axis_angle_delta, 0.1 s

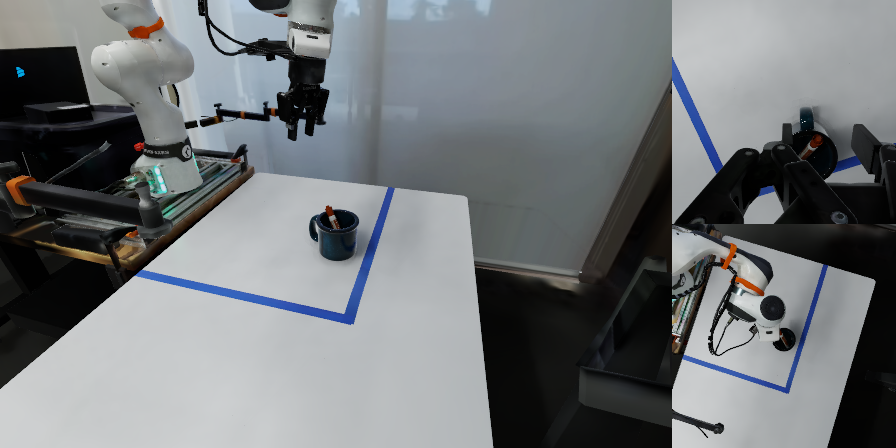R 434 -63 284, -15 -1 -99, 36 93 -6, 53. Camera 727 -770 517, -24 81 -53, 96 28 0

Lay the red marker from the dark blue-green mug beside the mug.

position: 7.4 -3.0 -5.8; rotation: 0.45 0.54 -0.71 16.2; gripper: 3.6
